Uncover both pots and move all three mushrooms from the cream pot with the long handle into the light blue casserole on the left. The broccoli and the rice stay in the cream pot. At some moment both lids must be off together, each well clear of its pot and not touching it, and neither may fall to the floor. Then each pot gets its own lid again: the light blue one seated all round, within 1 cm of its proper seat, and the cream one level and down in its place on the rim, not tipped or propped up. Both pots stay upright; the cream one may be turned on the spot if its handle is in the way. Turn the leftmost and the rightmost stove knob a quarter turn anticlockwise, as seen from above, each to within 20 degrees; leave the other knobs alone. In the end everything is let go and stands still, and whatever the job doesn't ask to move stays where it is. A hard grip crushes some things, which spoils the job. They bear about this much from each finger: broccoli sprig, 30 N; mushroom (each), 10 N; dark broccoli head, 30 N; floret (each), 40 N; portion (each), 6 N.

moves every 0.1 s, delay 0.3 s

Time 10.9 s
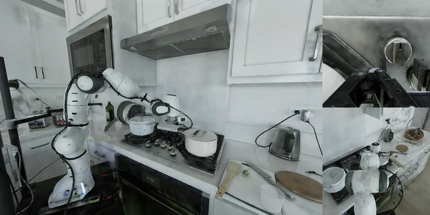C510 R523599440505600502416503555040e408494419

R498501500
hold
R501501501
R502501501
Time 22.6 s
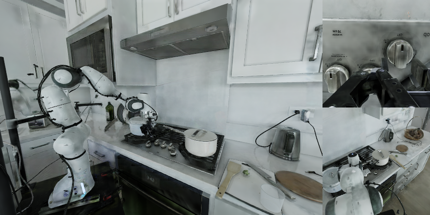C510 R477598469508600498417508555036e373488419

R502501501
R502501501
R502501501
R502501501
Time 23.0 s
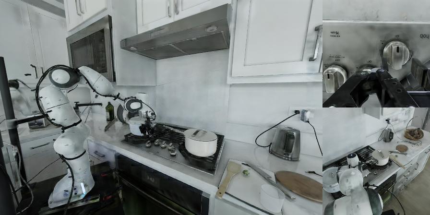C510 R476598469509600498417509555036e371488418

R502501501
R502501501
R502501501
R502501501
R502500501
R502500501
R502499501
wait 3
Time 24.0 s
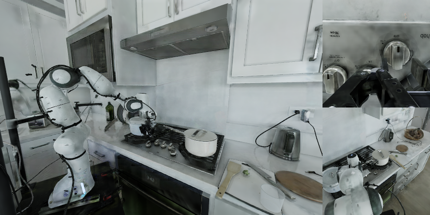C510 R476598469509600498417508555036e372488418

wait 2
R499505498
R499510499
R499515499
R499518499
R498520498
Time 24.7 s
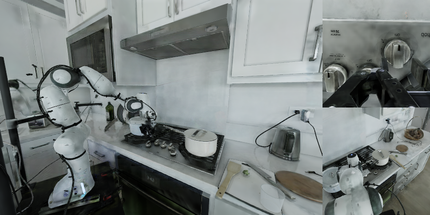C510 R476599469508600498417508555036e373488419

R498520498
R498514498
R498509498
R498504499
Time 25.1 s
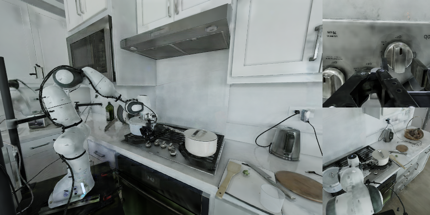C510 R476603469508600498416508554036e375488419

R498502498
R498502498
R498502498
R498501498
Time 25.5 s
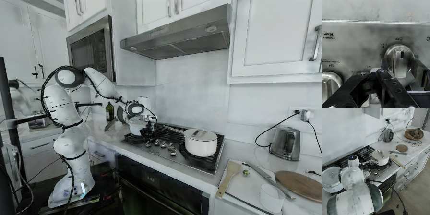C510 R476605469508600498416508554036e377488419

R498501499
R498499499
R498499499
R498498500
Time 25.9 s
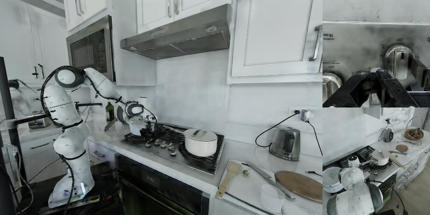C510 R476606469508600498417508555036e376488419

R499498500
R499498500
hold
hold
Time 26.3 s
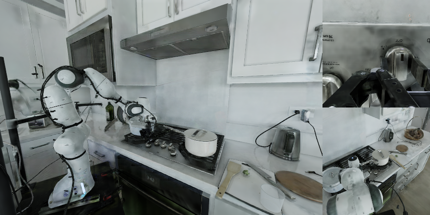C510 R476606469508600498417508555036e376488419

hold
hold
R500500499500500501464
R500500500500500501464
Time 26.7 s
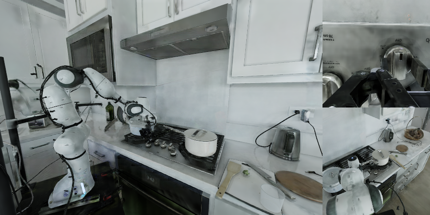C510 R476606469509600498417509555036e375488419

R500500500500500501466
R500500500500500501475
R501500499500500501484
R501500499500500501484
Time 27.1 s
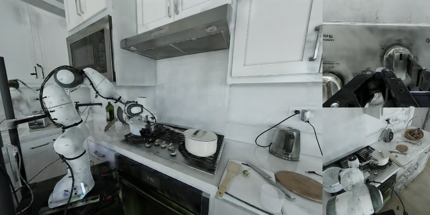C510 R476606469509600498417509555021e375488419

R501500499500500501484
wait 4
R501500499499482501490
R501500499497464501490
R501500499496450502490
R501500499495443502490
R500500499495440502490
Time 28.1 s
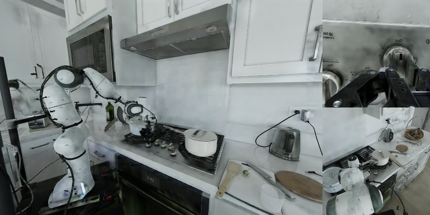C510 R476606469509600498410509543016e376488419

R500500500494438501490
R500500500494437501490
R500500500494437501490
R500500500494437501490
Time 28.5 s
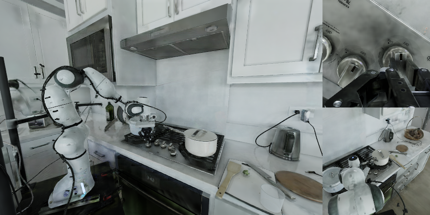C510 R476605469508600498401508494016e377488418

R500500500494437501490
R500500500495455501490
R500500500497473501490
R500500500498487501490
